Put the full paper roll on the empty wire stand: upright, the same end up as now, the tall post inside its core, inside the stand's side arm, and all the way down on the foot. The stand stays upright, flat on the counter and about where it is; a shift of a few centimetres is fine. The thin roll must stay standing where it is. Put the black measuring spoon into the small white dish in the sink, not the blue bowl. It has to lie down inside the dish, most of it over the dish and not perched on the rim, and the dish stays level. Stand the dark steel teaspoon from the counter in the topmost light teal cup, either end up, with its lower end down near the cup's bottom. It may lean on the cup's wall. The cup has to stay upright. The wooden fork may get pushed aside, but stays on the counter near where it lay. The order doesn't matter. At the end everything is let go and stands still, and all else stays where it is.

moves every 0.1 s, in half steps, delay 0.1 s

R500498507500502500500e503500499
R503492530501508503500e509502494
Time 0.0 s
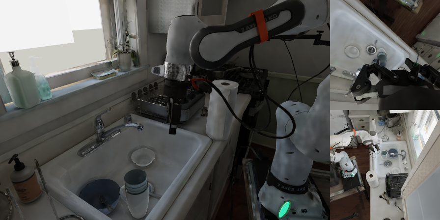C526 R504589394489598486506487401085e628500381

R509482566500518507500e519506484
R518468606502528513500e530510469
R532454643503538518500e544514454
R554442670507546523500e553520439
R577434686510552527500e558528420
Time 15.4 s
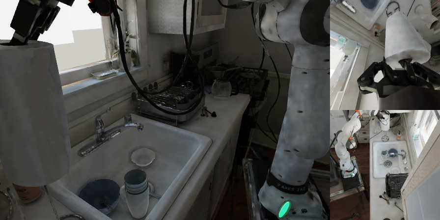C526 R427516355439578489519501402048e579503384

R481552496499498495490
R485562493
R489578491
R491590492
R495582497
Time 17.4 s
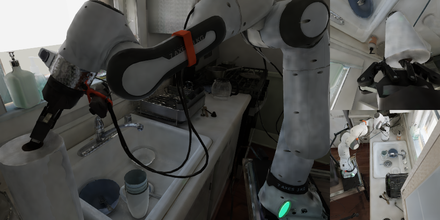C526 R422570352444582488520499402048e572507388

R490526489
R489524491
R489524491
R489524491
R490520489
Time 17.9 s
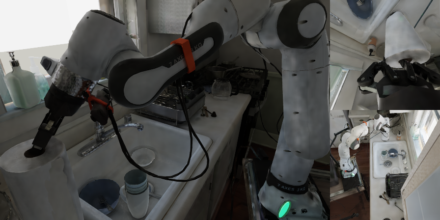C526 R421574352444582488520499402048e571507389

R490514489
R492508490
R492504490502500501518
R492504490502500501518
R491504492500500500518
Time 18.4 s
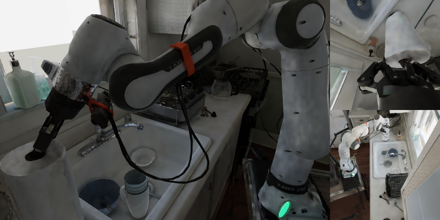C526 R421575352444582489519500402051e570507389

R493504496501500498512
R495506501
R495506501
R497506501
R499504502
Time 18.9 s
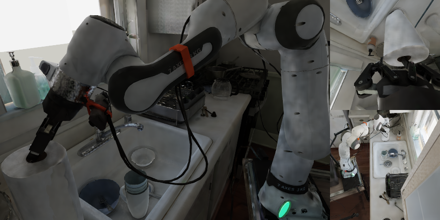C526 R420575351443581489519500402066e570508388

hold
hold
hold
hold
hold
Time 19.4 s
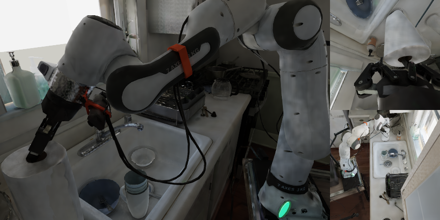C526 R420576351444582489519500402066e569508388

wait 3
R512470500
R521440503
R541416513498504499500
R561406523495508497500
R582428538492516493500
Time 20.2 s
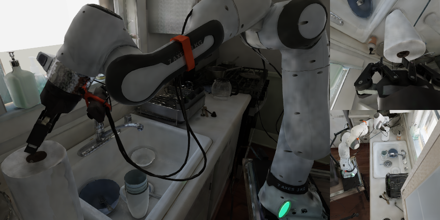C526 R421569351444582489518499402066e572507387

R594454550492524490500
R601482557490528489500
R601508565489532487484
R597524575488534488484
R592530579488536488487
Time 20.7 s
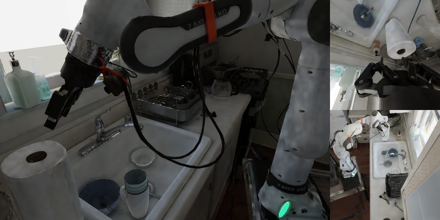C526 R434560359447585491503492400059e585501382

R585538584488538488500
R582542585488538488500
R578544584486538489500
R561534562490528494500
R561534562490528494500
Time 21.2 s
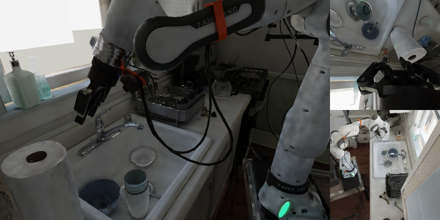C526 R445566373453588496483486403050e594499378

R562534563489532491500
R570540573487536490500
R556530557490528494500
R560530560490528494500
R563532562488530493500
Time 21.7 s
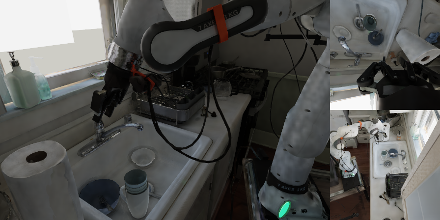C526 R453571383457590498467482407050e599499376

R571536571486534492500
R576536579488532493500
R578536580491528495500
R581534579493524496500
R568528557494518499500
